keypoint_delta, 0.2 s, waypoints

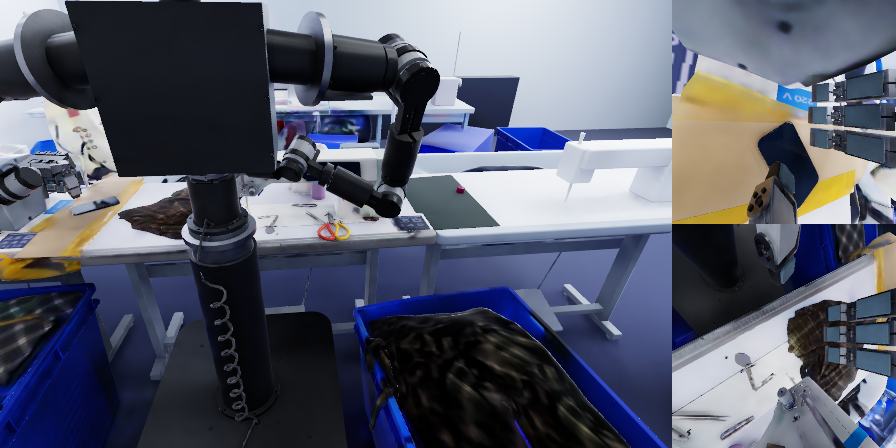R -352 485 962, 10 99 6, 44 1 -90, 78, tips -110 -53 139, -133 -141 138, -108 -162 138, -83 -179 130. L -942 545 1190, 0 100 3, -77 -2 64, 48, tips -110 62 134, -112 118 134, -87 136 134, -65 157 127. Camera 621, 0 49 87, 100 0 0

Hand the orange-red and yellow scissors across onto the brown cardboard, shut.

R544509476502502491495498497t500500500r500500500 L502505497503501495496500501t500500500m500500500
